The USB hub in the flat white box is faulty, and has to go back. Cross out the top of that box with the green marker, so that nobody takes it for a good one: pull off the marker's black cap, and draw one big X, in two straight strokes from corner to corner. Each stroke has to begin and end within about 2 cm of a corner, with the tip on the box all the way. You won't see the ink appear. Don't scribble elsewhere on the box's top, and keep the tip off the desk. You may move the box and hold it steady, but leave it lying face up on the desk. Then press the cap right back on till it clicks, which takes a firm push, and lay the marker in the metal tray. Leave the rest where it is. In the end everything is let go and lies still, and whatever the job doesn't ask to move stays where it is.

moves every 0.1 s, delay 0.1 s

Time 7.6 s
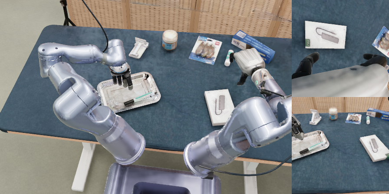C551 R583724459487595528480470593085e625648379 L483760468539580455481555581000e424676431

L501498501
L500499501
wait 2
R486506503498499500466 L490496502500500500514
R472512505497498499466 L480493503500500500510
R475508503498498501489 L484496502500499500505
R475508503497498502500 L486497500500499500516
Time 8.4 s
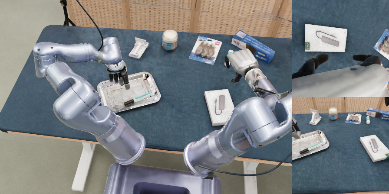C551 R577727460489596525478473594048e623650384 L478758469539580455481555581006e421674429

R473511506497498500500 L482494500500500499517
R465512506497496500500 L476493502500500500510
R465513505496497500500 L478494502500499500518
R465513506496498500500 L479493501499499499518
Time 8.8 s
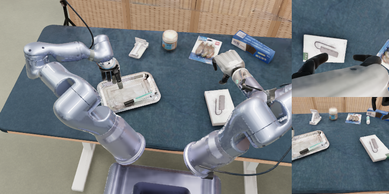C551 R565732462489598519475479594048e619655393 L470756470539581455481555582025e415671425

R464513506496497501500 L477493501499500499511
R465513506496497501500 L479494502500499499514
R465514506496497500500 L482495502500499500513
R465513506497497500500 L484496501500499500508
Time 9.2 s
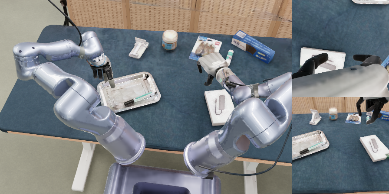C551 R553737464489598514471484594048e612659402 L462753470539580455481555581040e411668422

R466514506497497500496 L491497501
R466514507496498499500 L496500500
R465514506496498499500
R464513506496497500500
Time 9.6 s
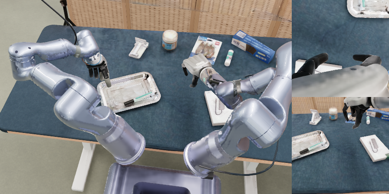C551 R540742466490599508468489594048e602664411 L459752470539580455480555581043e409666420

R465514505496497500500
R466514506497497500500
R465514505496497500500
R465515505496497499500
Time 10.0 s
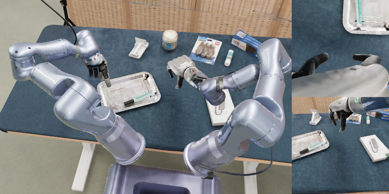C551 R526748469490599502465494593048e591667417 L459752470539580455480555581043e409666420

R465513506496497499500
R466514505496497500500
R466514506496497500500
R467515505496497499500
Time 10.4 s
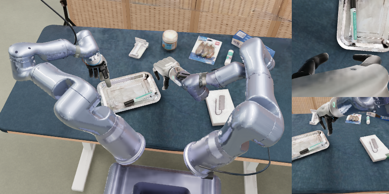C551 R513753471491600496461500592048e579669421 L459753470539580455480555581043e409666420

R469516504496498499500
R473516503497498500500
R478514503497498500500
R483512502
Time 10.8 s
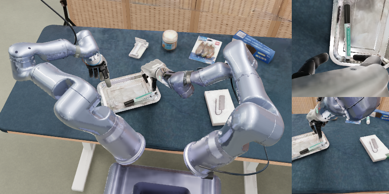C551 R502759473492599491458505591047e569672422 L459753470539580455480555581043e409666420

R490507501
R493508500499499500500
R495508501
R494509500498499500500
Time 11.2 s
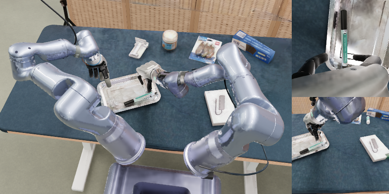C551 R498763473493599489457506590047e564674421 L459753470539580455480555581043e409666420

R495508500
R496507501
R496507500499499499500
R495507500
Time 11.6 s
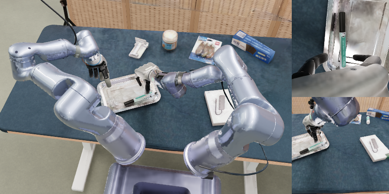C551 R496766474493599487456508589047e562676421 L459753470539580455480555581043e409666420

R497506500
R499504499
R500502499
hold
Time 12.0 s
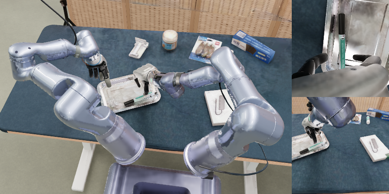C551 R495767474493599487456509589047e561677420 L459753470539580455480555581043e409666420

hold
R500509500500500500487
R500516500500500500487
R501520498499500500489
R501518499499500500495
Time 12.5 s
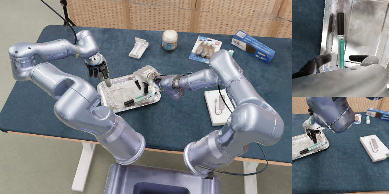C551 R495771474493599487455509589032e560680420 L459753470539580455480555581043e409666420

R501513499
R500510499
R500509500
R501506500
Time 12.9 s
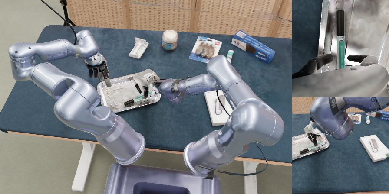C551 R495775474493599487455509589027e559683418 L459753470539580455480555581043e409666420

R501506500
R500507500e493501499
R500506499e493500499
R501505499
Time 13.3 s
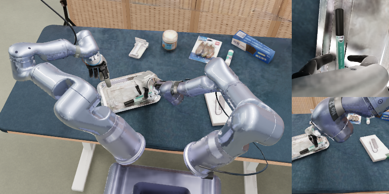C551 R495778474493599486456509589027e557685417 L459753470539580455480555581043e409666420

R500505500
R500504499
R500502500
hold
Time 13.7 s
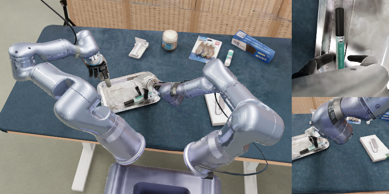C551 R495779474493599486455509589027e556685417 L459753470539580455480555581043e409666420

hold
hold
hold
R501501499500501500491
R501501500500501500491
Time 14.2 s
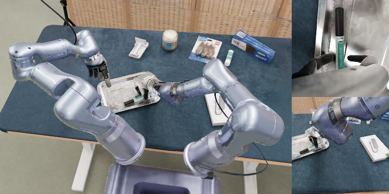C551 R495779474493599486455509589025e556686417 L459753470539580455480555581043e409666420

R500501500500500500480
R500500500500500500484
R500500500500500500489
R501500500500500500489
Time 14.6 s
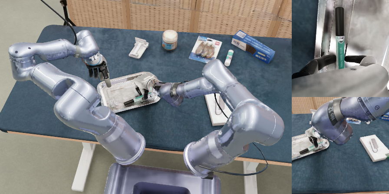C551 R495780474493599486456509589015e556685417 L459753470539580455480555581043e409666420

R501500500500500500489
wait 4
R500492500
R500483500500499498490
R502474502500499496490
R505469501500498496490
R513468499500497494490 L509498499496500497500
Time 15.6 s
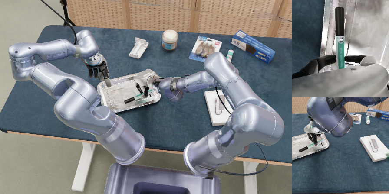C551 R496773473497599485455512588014e557678420 L459753470539580455480555581043e409666420

R520469497499496491490 L517496498493499493500
R516477498499497493490 L519494500494499493500
R517477497499496493490 L520494500493499493500
R521476494498495490490 L524493499491499491500
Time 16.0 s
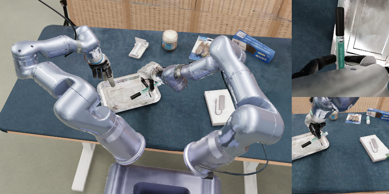C551 R503763472508598484453518586014e559664422 L464752469545573449484563576043e411667422

R520475496499496491490 L525493499491498491500
R520475496499496492490 L525493498490498491500
R523475494498495490490 L527492498489499490500
R521476496498496491490 L525492498490498490500
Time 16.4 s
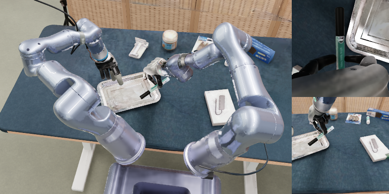C551 R512754469523596482450528582014e560650421 L473749469554559441492574566043e415669426

R520475496499496492490 L526493498490498490500
R523474494498495491490 L527493498489499490500
R520476496498496491490e490467485 L526493498491499491500
R518477496499496492490e487469483 L529492497489498490500
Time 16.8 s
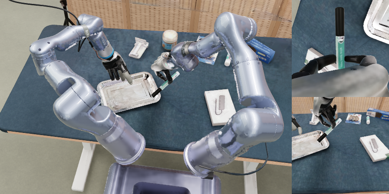C551 R523744466538590480450538578014e557635416 L484747468563540434502584554044e423673430

R519476495499495492490 L533491496487498488500
R513484497499497494490 L524493497491499492500
R502493500 L521494496493499493500
R498499500 L521495496493499493500
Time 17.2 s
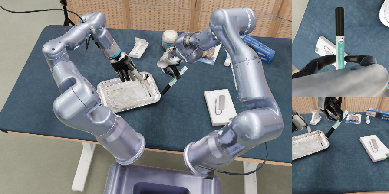C551 R529738465546587481451543576014e554627411 L493745467569523431512590542044e430677434

L524495495493500493500
L517496497495500495500
L513497496496500497500
L511498496497500498500
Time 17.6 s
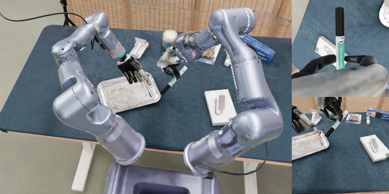C551 R529738465546587481451543575014e553626411 L500744466571513431518592535044e436679435

L511498496498500498500
L509499497498500498500
L509499497
L509498497498500498500
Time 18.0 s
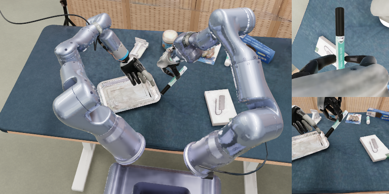C551 R528738465546587481450543575014e553626411 L504744464571509431520592533044e437680436

L509498497
L507498497499500498500
L504498498
hold
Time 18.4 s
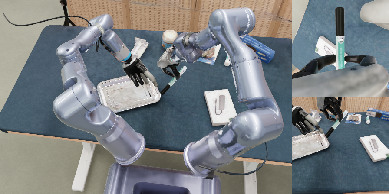C551 R528738465546587481450543575014e553626411 L506743463571507430522592531044e438681436

hold
hold
L509500493
L515500487
L511501488
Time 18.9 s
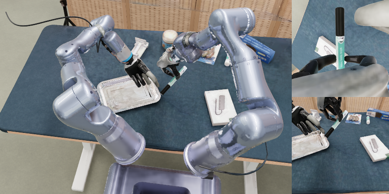C551 R528738465546587481450543575014e553626411 L509743462572506431522592531044e437681435

L507502492
L508502492
L509502491
L506502493
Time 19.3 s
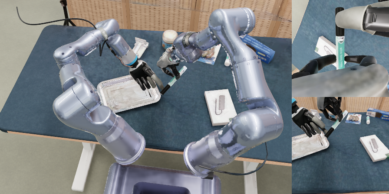C551 R528738465546587481450543575014e553626411 L513743457572506430522592531044e436683434

L503502495
L503502495500501501496
L504502495
L505501495
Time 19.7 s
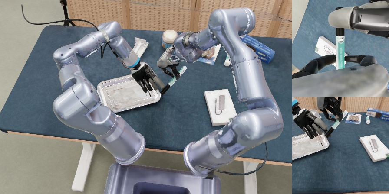C551 R528738465546587481450543575014e553626411 L515744456571506430522593531044e435683434

L506500495
L503501497500500501490
L501501498500500501490
hold
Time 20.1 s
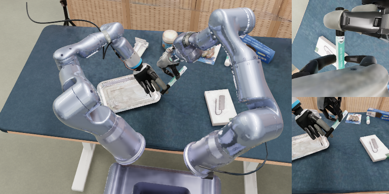C551 R528738465546587481450543575014e553626411 L516743454571507430522593531034e436683434

hold
hold
hold
L499501501500500500490
L499500501500500500490
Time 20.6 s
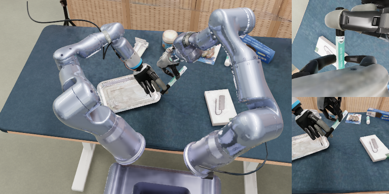C551 R528738465546587481450543575014e553626411 L516744454571507430521593531032e436683434

hold
hold
hold
hold
L500500499500500500477
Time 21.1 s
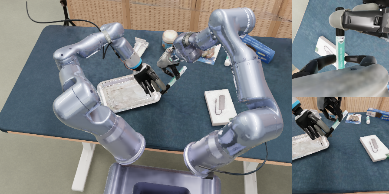C551 R528738465546587481450543575014e553626411 L516744454571507430521593531024e436683434

L500500500500500500477
L500500500500500500489
L500500500500500500489
L500500500500500500489
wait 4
R501499501 L499501499
R502499502 L498501497
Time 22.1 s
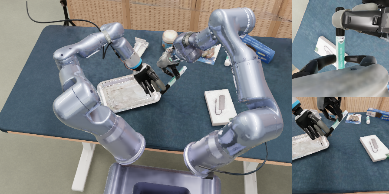C551 R528738465546587481450543575014e553626411 L516744454571507430521593531014e435684434

R504498504 L496502496
R506496506 L495503496
R510495509 L492505493
R513493513 L489507490
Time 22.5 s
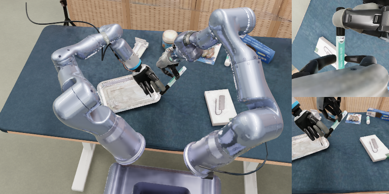C551 R528738465545587480448544573014e554626411 L516744453572506431522592532014e433684432

R516492515503502499490 L485509487
R520491518504502498490 L483511484
R510496509 L489506489
R504498504 L491505493
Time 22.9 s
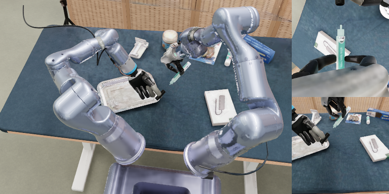C551 R532736469546587482450543575014e556625411 L511746449571507430522593531014e429686430

R507501505503497498490 L494504498
R510503507507494495490 L497502500
R513506508509491493490
R514507509510489492490
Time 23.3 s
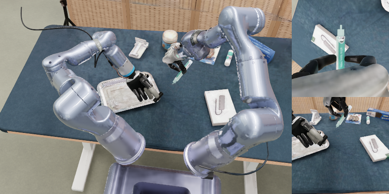C551 R536736472552585493446539574014e562629414 L509747448571507430522593531014e427687428

R516509508511489492490
R516510508511488492490
R516510508511488492490
R516510508511488492490
